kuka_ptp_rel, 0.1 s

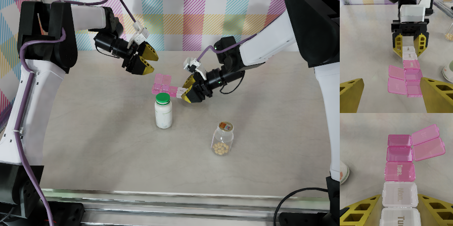R joints 21 130 81 -9 -50 -49, 418 -12 35, 6 84 -54, 100 -7 -1, 40. L joints -6 147 129 -70 65 87, 477 99 110, -9 -90 -42, -100 10 1, 71. Camera -150 5 479, 72 5 -69, 5 -100 -1

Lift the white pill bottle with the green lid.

R: PTP_REL {A1 0.48, A2 -0.43, A3 -1.25, A4 1.33, A5 0.28, A6 0.64}
R: GRIP(35.3)
L: GRIP(69.6)
